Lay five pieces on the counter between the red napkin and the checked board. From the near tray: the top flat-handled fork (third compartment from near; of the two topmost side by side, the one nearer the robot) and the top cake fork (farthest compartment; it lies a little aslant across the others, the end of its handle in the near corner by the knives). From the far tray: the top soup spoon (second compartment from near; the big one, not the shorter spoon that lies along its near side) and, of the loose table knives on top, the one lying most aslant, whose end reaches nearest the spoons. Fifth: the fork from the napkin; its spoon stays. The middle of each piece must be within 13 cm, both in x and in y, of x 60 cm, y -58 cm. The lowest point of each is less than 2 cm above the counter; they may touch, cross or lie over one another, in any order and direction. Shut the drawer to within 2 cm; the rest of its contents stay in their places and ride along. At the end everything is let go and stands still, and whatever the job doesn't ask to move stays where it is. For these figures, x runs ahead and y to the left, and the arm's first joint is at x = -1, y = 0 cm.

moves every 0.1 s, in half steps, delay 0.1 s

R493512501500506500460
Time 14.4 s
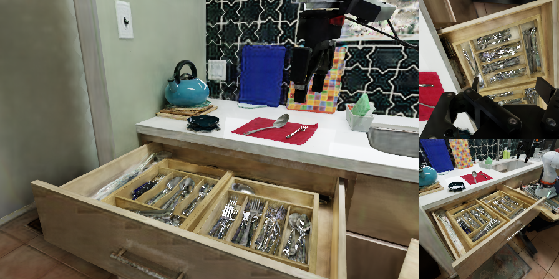C520 R549525382502599512434511426087e637454293

R485522500501512503460
R469546501501524503460
R453568503502534505460
R459560504502530505460
R456566505502534505464
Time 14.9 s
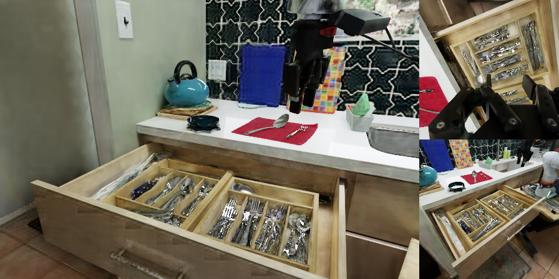C520 R545531382503599513427511433048e634452295

R456568506502538505474
R460558506502534505484
R456566506501536507495
R451572507501540507500
R458562505501536507500
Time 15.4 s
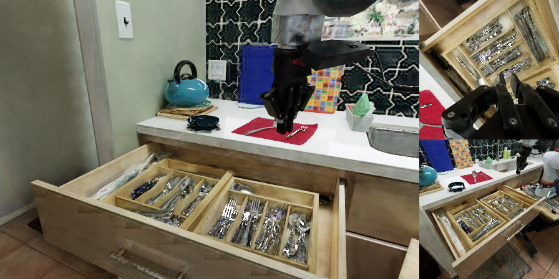C520 R537543382503599514414510450017e626450299

R454568506499538506500
R451572507501542507500
R456562506501536507500
R454568506501538507500
R451572507501540507500
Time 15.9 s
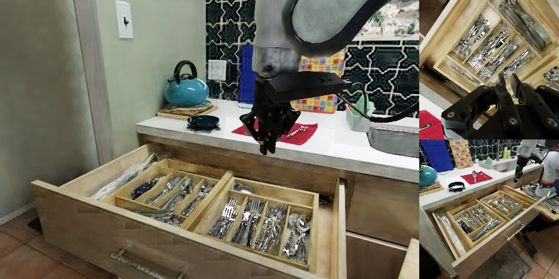C520 R529555382503599514405507471017e617448305

R457560507502534505500
R454566510503536503500
R450570513503540503500
R454558515503534503500
R450564515503536503500
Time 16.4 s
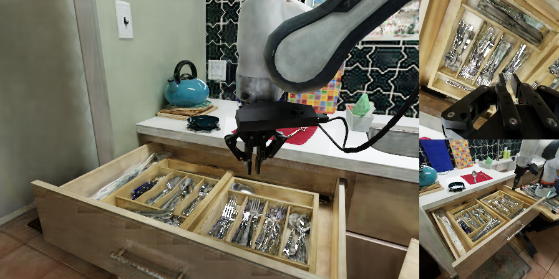C520 R522568382503599514400504494017e608447313

R446568518502538505500
R451560517503534503500
R447566516502534505500
R443572514502538505500
R450562513502534505500
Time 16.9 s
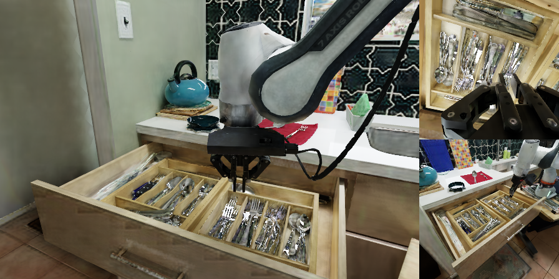C520 R515579383504599515401502516017e598449325

R450570513500522504500
R451578516499512502500
R451582516499506502500
R458584516
R467578516
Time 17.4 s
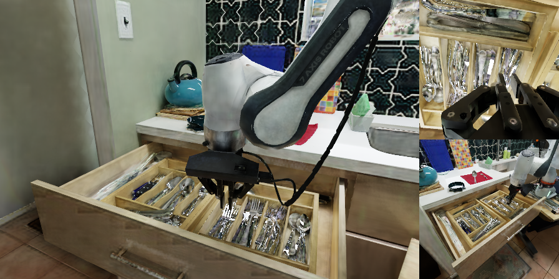C520 R508592384505599515404501526017e589453338

R475566517
R480552515
R483540514
R486530511
R489524510
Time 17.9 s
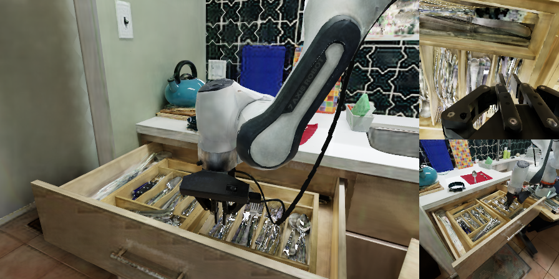C520 R505604385505599513404501527017e583459347

R491522511
R492520512
R494520513
R495522511
R493516510
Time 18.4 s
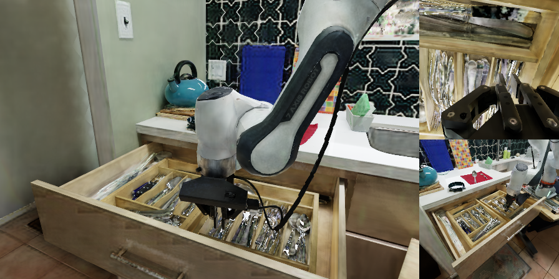C520 R505607386505599514404501527017e581461350

R494512508
R492506507
R494502508
R494500508
R494500508
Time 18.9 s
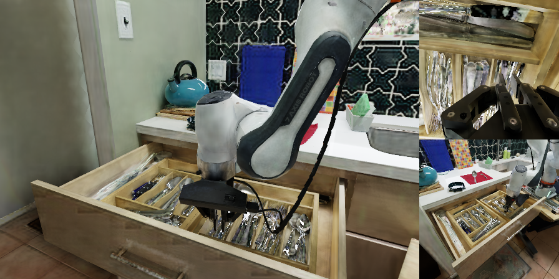C520 R505609386505599513404501527017e580462351

R495502506
R497502503
hold
hold
hold
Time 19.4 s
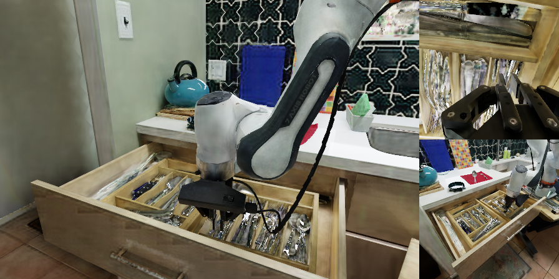C520 R504609387504599515404500527017e579462351

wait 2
R503508503
R504514506
R502524505
R501532503
R500534500
R498534499
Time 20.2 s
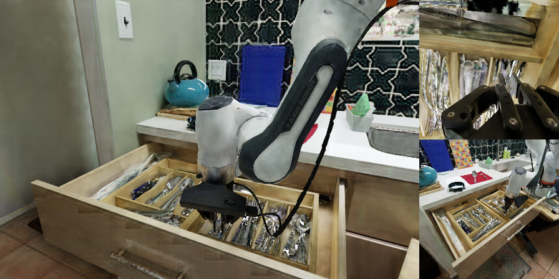C520 R505612388504599515404500527017e578464352

R498532499
R502532496
R504530495
R506528496
R508524497
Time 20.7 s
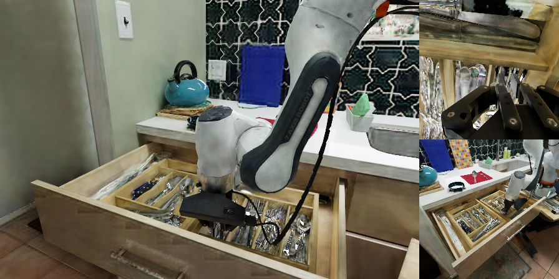C520 R504618388504599515404499527017e575467354

R508522497
R508520497
R508520497
R509518495
R509518495
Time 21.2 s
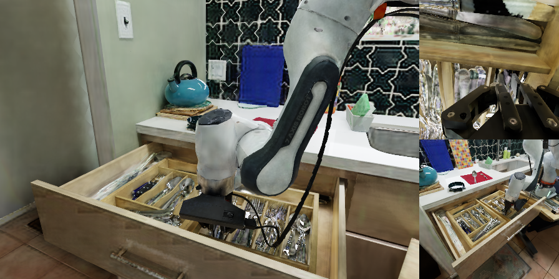C520 R504619388504599516404499527017e574467354

R509518495498500499482
R509518495498500499482
R509520495498500499486
R509520495498500499488
R509520495498502499488
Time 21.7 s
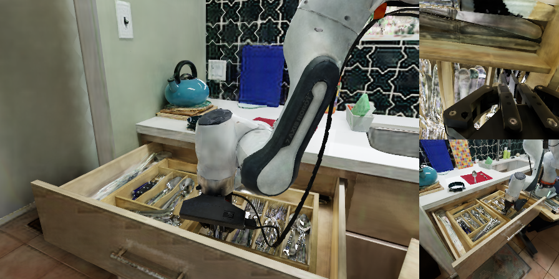C520 R504619388504599516404499527012e574467354

R509520495498502499488
R509520495
R509520495
R509520495
R509520495
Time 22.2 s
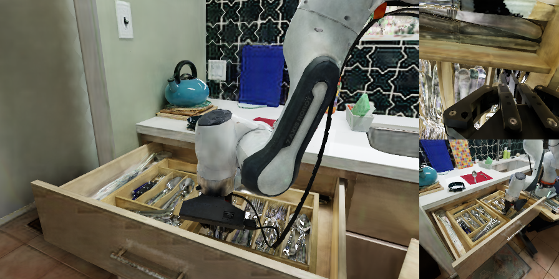C520 R504618388504599517404499527012e574467354

R509520495
R509520495
R508510497
R508502497
R505494498
R505486498
R506476501
R506466501
R508454501
R511444500
R514432498
R520424496497498497490
R524424491496498494490
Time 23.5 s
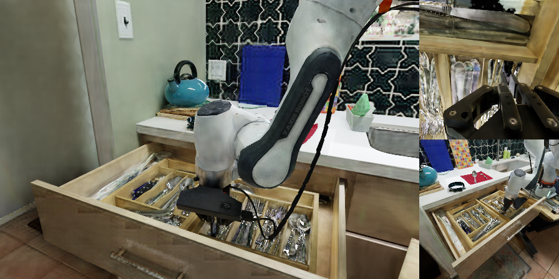C520 R502613390502599517404497529012e576465352

R527426488496498494490
R528444486496498494490
R529462484496498494490
R531476485496498494490
R529486484496498494490
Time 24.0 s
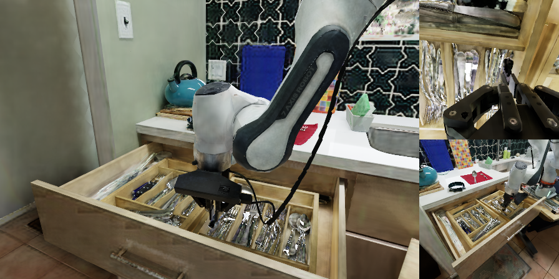C520 R501604390502598517404497529011e580461349

R528486486495498496490
R526486485495498496490
R522484490
R514486493
R509490495
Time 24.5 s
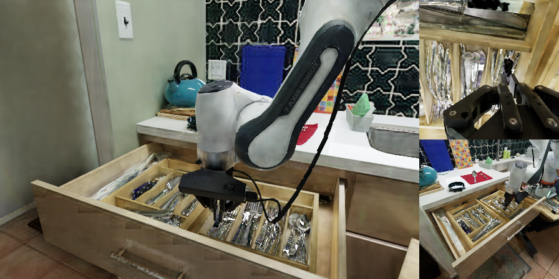C520 R504603389504599515404499528011e582460348

R502496496
hold
R497504501
R497504503
R497504503
R497504503
R495504502
R495504502
R495504502
R495504502
R495504502
R495504502
R495504502
R495504502
